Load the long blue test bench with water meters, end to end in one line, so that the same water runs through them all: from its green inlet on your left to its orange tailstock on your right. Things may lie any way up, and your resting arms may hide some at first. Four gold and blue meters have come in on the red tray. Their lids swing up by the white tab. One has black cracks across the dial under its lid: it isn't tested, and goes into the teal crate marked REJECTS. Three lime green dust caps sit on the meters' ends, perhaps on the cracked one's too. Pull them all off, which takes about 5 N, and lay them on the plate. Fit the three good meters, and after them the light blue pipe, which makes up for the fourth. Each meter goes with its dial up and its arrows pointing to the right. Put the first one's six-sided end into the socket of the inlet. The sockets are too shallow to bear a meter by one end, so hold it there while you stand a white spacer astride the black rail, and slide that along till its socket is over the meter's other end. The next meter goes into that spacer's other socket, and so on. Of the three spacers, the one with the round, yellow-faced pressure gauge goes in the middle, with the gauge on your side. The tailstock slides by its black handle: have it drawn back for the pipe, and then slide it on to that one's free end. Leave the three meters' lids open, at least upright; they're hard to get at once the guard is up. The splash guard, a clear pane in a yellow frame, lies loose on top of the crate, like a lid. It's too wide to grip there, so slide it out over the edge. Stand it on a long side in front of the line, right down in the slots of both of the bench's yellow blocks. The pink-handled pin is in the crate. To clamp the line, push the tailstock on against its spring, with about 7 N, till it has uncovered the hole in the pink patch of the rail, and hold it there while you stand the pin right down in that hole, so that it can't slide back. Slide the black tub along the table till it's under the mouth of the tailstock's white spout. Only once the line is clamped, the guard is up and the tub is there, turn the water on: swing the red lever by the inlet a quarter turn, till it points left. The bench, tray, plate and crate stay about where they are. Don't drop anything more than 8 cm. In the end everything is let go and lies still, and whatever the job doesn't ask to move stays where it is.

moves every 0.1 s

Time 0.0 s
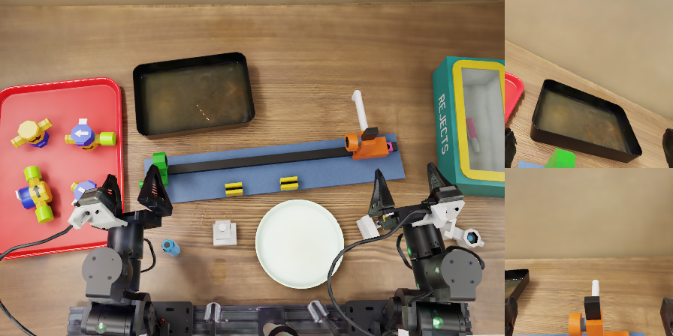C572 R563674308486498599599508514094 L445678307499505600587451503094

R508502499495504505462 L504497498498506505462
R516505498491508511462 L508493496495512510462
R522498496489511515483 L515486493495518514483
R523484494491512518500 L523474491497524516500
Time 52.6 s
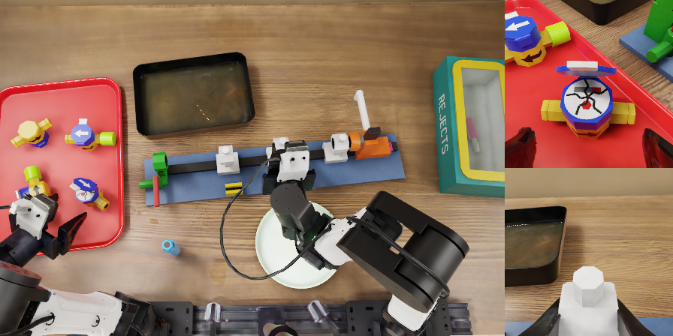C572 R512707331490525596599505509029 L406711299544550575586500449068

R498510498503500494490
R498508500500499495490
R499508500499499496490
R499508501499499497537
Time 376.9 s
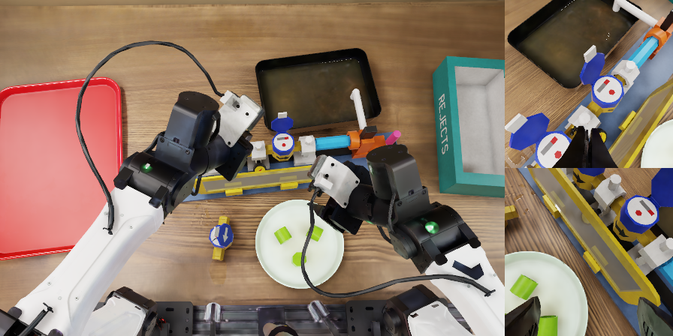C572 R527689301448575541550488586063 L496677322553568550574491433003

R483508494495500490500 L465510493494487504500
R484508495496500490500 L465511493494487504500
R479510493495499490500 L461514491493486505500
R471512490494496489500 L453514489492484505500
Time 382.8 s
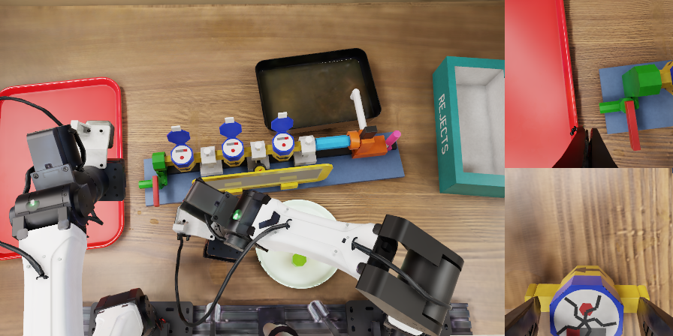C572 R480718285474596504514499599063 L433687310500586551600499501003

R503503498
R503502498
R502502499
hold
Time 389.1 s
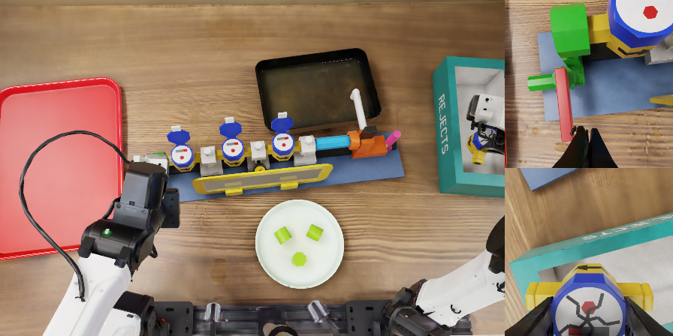C572 R610691327482597517532489594044 L453705302500586551600500501003

R519498517503498499490
R517499516503498498490
R515499514502499499490
R514497512503499498490
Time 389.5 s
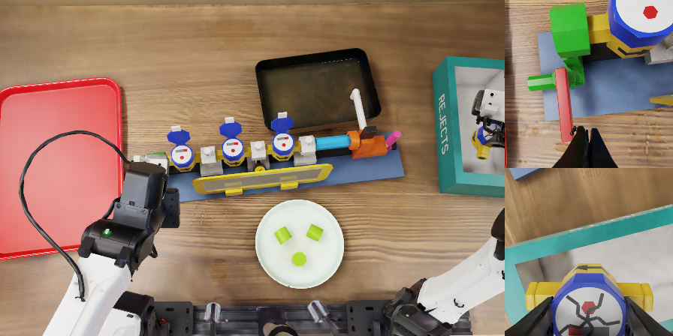C572 R614693330481597517532490594044 L453705302500586551600500501003

R514496511503499498490
R513495510503499498490
R513495510503499498490
R513496510502499498490
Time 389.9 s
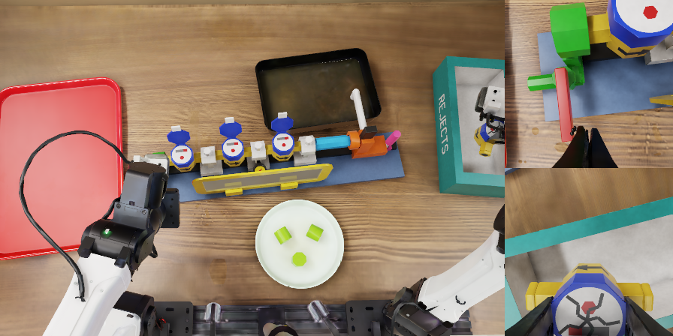C572 R616695332481597517532490594044 L453705302500586551600500501003

R512496509502499498490
R510495507502499498490
R508494505502499497490
R508492504503499497490
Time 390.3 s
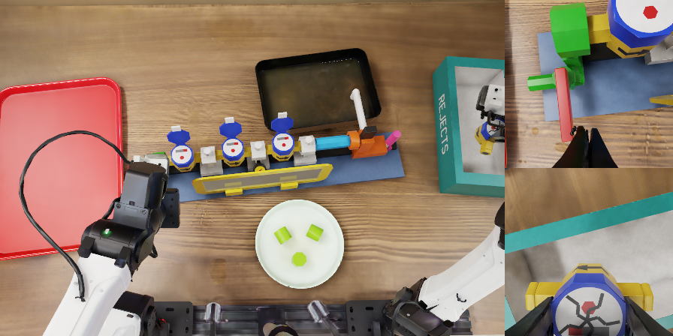C572 R617696333481597516532490594044 L453705302500586551600500501003

R508492504503499497490
R507492504503499498490
R507492504502499498490
R506493504502499498490
R503497502
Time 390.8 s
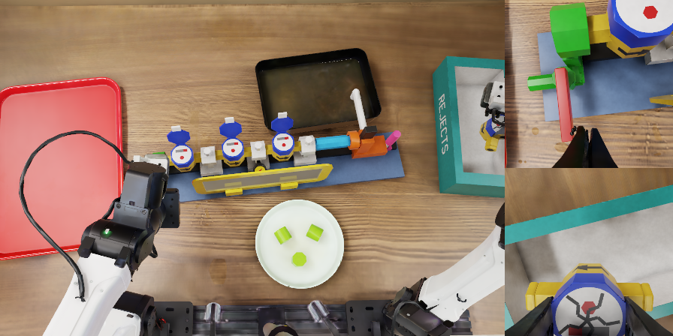C572 R619694334483597519531487594044 L453705302500586551600500501003

hold
hold
hold
hold
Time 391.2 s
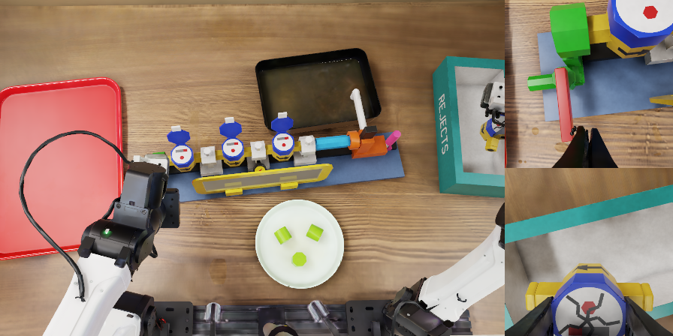C572 R619694334483597518531488594044 L453705302500586551600500501003

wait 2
R500510499499500501490 L500511501
R500521498497500502490 L500522502
R498530497495500504490 L498530500498500502500
R496538495493500505490 L496532498497499502500
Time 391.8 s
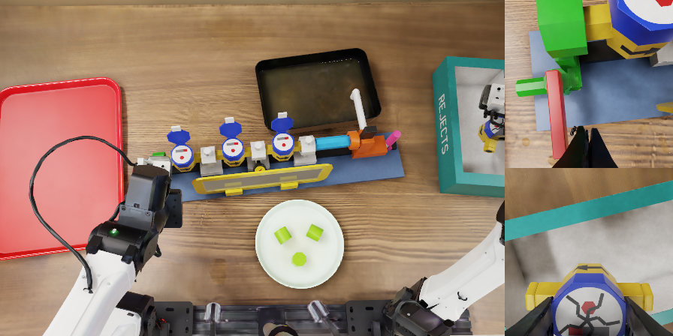C572 R620698335481597516531490595044 L453711304500585552600499501003

R494542492492500506490 L489521497
R493543491492500506490 L481512494
R493541490493500506490 L477502497
R492540490493500506490 L477498500
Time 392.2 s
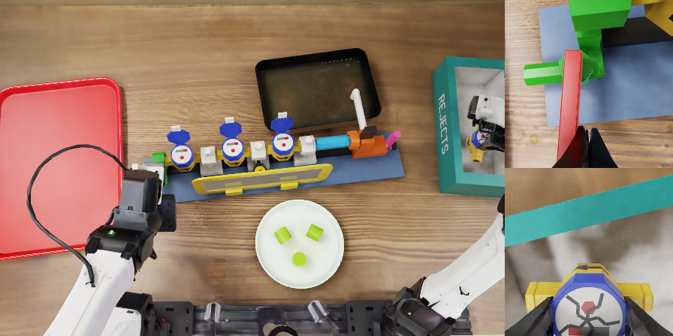C572 R619710334477597510531498595044 L448716302498587550600500503003

R495530493496500504490 L476497504
R497520498 L476497507501503501500
R497511498 L484497506501503501500
R497507498 L488495510501503501500
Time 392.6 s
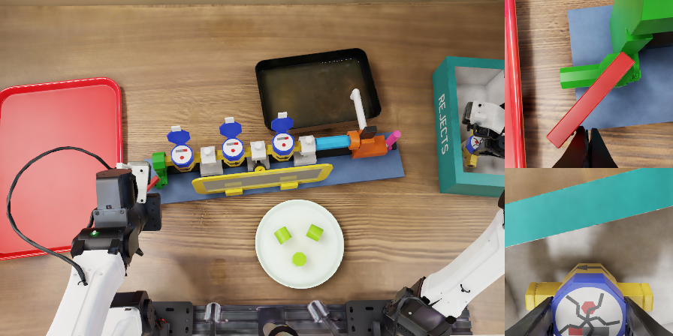C572 R619715333475597507531501595044 L442717302499587549600500502003

R497505499 L489493513502502501500
R497505499 L488491517503502501500
R497505499 L488487519505501501500
R497505498 L491485518505501501500
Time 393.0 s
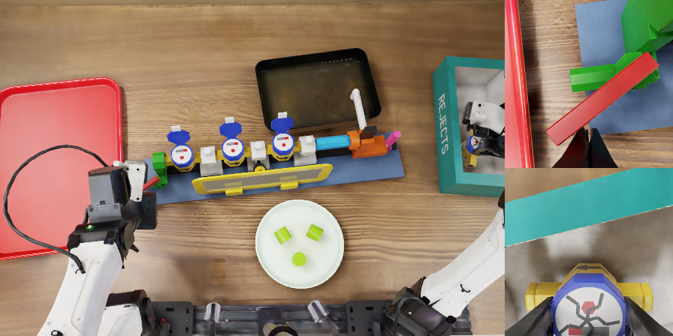C572 R619716333475597508531500595044 L439719303500588547600500501003

R497505498 L492485518505500500500
R496504497 L491486520505500500500
R497503497 L490487521505499501500
R497502499 L490488521504499501500
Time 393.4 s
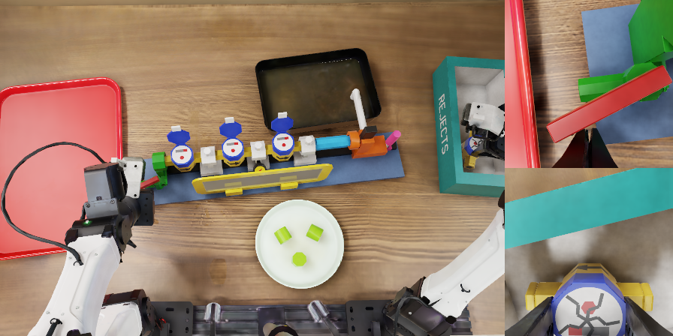C572 R619717333475596507531501595044 L438719305500588547600500500003

L492487519504499501500
L493486517505499501500
L494485516505500501500
L494485515505499501500
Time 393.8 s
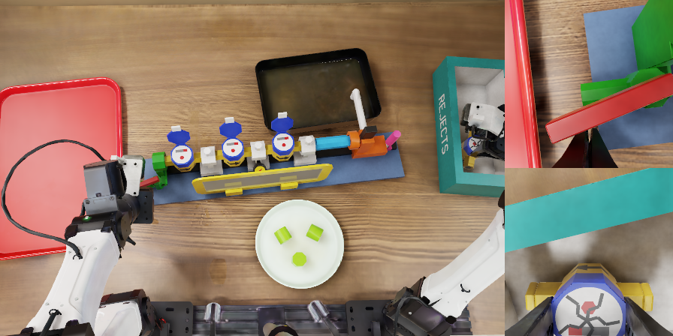C572 R618717333474596507531501595044 L437720306500589546600500500003

L494485515505499501500
L494485515506499501500
L495487513505499500500
L497492508
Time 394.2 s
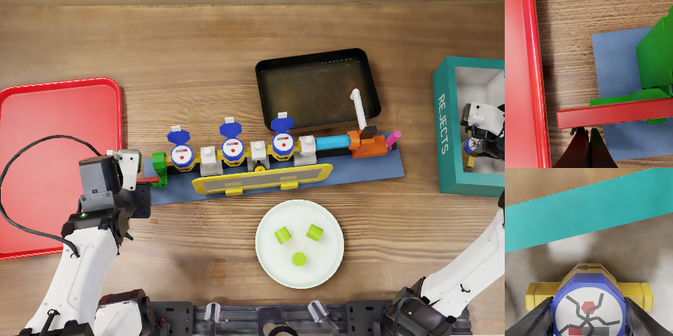C572 R618717333474596507531501595044 L436717309498587549600501501003

L499495504
L499495504
L499495504
L499496504
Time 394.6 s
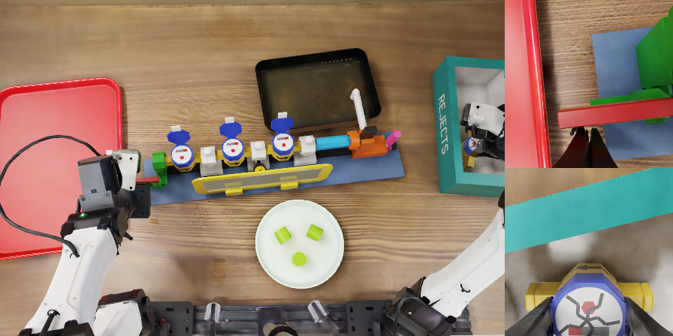C572 R618717333474596507531501595044 L436717309499587549600500501003

L499496504
L499496504
L500496504
L500496504
L500496504
L500497504
L500497503
L500497503
L500497503
L499497503
L500497503
L500497503
L500497503
R501500500501500499535 L500497503
R500500500501500499535 L499497503
R500499499500500500520 L500497503
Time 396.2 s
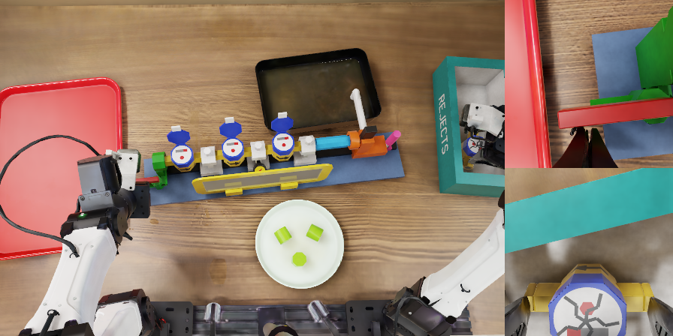C572 R618718333474596507531501595077 L436717309499587549600500501003

R500497499 L500497503
R501497501 L500497503
R501497501 L500497503
R505473504503500497500 L498481497
R508449508506500495500 L497466492503500499500
R510436509507500495500 L495450489505500500500
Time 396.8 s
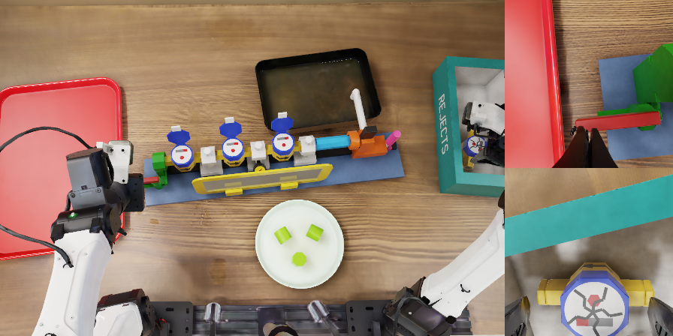C572 R618712332473596506531503595077 L434705311497583556600501503003

R511432508508500494500 L497457478
R509437501508503494500 L490468474496502498540
R508442497508506495500 L481470477499502498540
R505457490508511495500 L479478479499503497535
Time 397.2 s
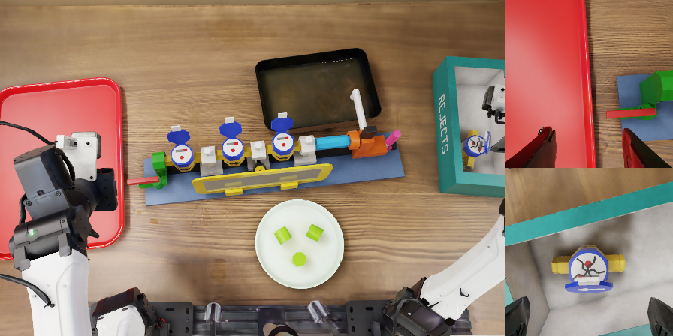C572 R620695332477597512534497594077 L426685308493579561600503507047

R503470486510514495500 L483485482498506496518
R499481483508514496500 L491495485496507495508
R496485481507514498500 L493496488497507495500
R497485483507515498500 L492496489498506494500
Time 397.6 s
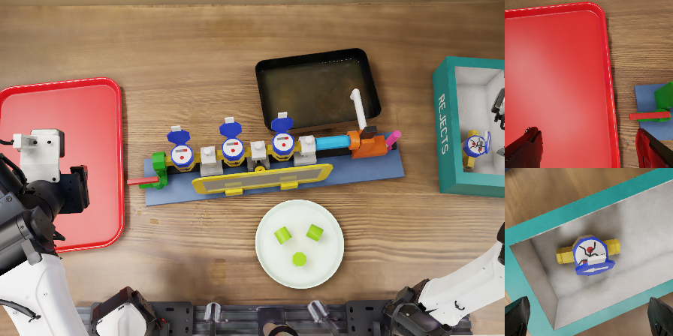C572 R620690327484596524546486588077 L417672305491575566600505508060

R498483483508515498500 L489492490499506495500
R499484488506512498500 L497499492498506494500
R498481485508514498500 L507511494496506494500
R498481482510517497500 L513522493494505492500
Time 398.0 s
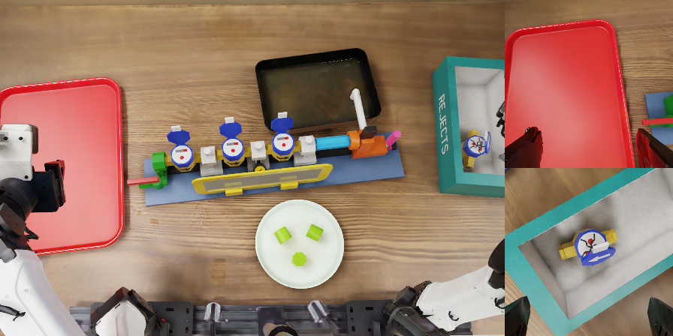C572 R620686323491594533556477580077 L412665305491572569600507506060

R498483483508515498500 L513526492493504491500
R498481484508514498500 L512526492493503491500
R498486487507513498500 L511526492493502491500
R498488485506513499500 L511526492493502491500
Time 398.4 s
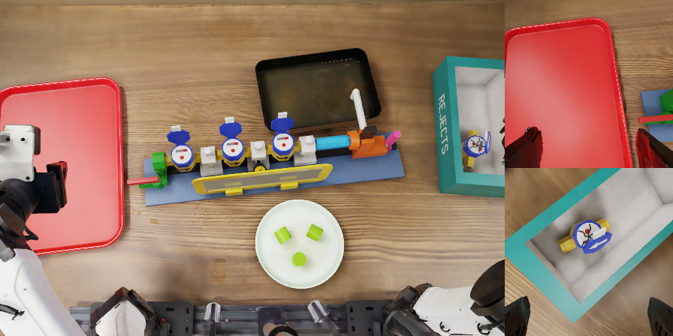C572 R619681318500591542565469569077 L413666305494573568600505504060

R499487488506512499500 L509523493494501493500
R500490489505511499500 L508520494495501494500
R500493490504510499500 L505514496496500496500
R500495489504509499500 L503508498
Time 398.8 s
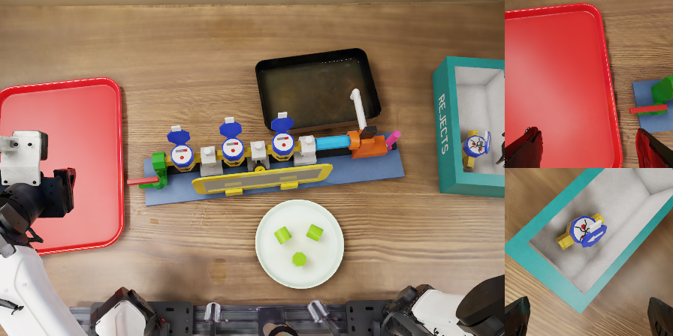C572 R619679315505588546571464561077 L415671304498576565600500503060

R501495489504509499500 L501504499
R501495489503509499500 L501502499
R501495492503507499500
R502497494502505499500
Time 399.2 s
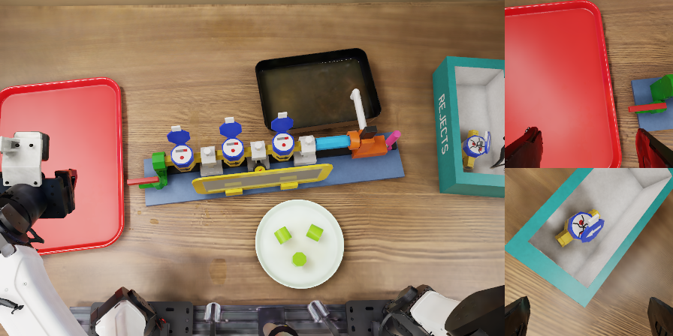C572 R619678312509587549574462555077 L415671303499576565600500503060

R502498496501504499500
R501498497500503499500
R501498497
R501498497
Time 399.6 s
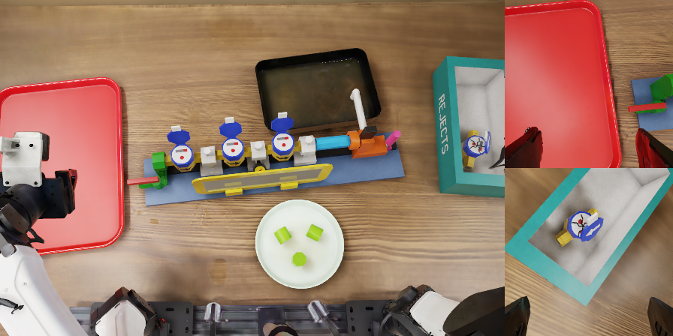C572 R619678312510586549575461553077 L415671303499576565600499503060

R502498497
R502499498
R502500499
hold
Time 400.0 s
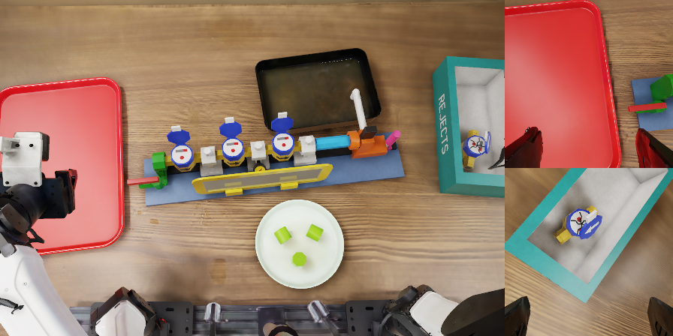C572 R619677312511586549576461552077 L415671303499576565600499503060

hold
hold
hold
hold
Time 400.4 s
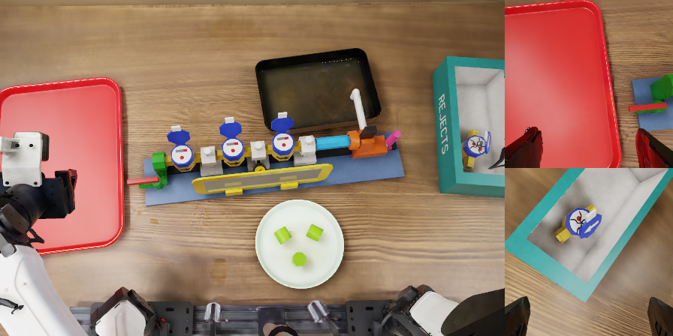C572 R619677312511587549576461552077 L415671303498577564600499503060

hold
hold
hold
hold
